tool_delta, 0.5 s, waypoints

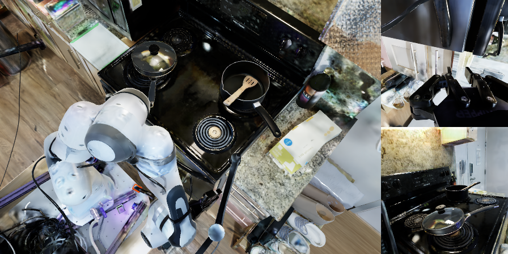R 108 1172 237, 75 39 53, 25 -91 32, 37. Camera 1190, 0 91 42, 100 0 0

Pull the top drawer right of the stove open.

R466461543503504501499
